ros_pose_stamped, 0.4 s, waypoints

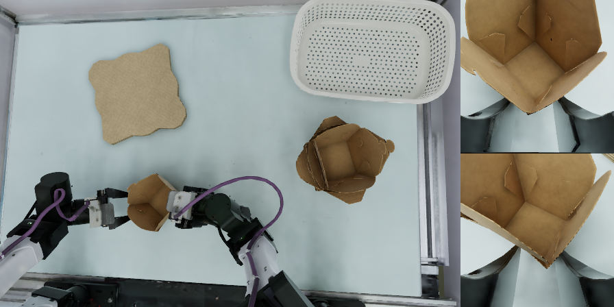R 252 38 44, 16 93 -32, 98 -18 -3, 41. L 245 141 57, 13 -91 -39, -99 -14 0, 41. Camera 295 -193 872, 10 13 -99, 2 -99 -13
right_pose: {position: {x: 0.2524, y: 0.0383, z: 0.0443}, orientation: {x: -0.629, y: -0.514, z: -0.441, w: 0.382}}
right_gripper: {position: 0.0411}
left_pose: {position: {x: 0.2449, y: 0.1405, z: 0.0566}, orientation: {x: 0.629, y: -0.546, z: 0.418, w: 0.363}}
left_gripper: {position: 0.0411}

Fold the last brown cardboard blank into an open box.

right_pose: {position: {x: 0.2472, y: 0.0058, z: 0.0525}, orientation: {x: -0.624, y: -0.524, z: -0.432, w: 0.387}}
right_gripper: {position: 0.0399}
left_pose: {position: {x: 0.2341, y: 0.1635, z: 0.0589}, orientation: {x: 0.614, y: -0.562, z: 0.400, w: 0.385}}
left_gripper: {position: 0.0400}
